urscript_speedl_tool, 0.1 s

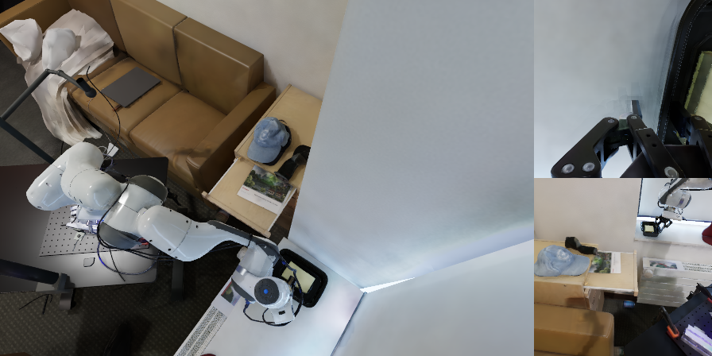R 87 1190 104, 24 97 6, 53 -19 83, 35. Camera 1258, 0 89 45, 100 0 0

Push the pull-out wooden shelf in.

speedl(in_tool([-0.001, -0.002, -0.032, 0.00, 0.00, 0.00]), a=5)
rq_move(151)
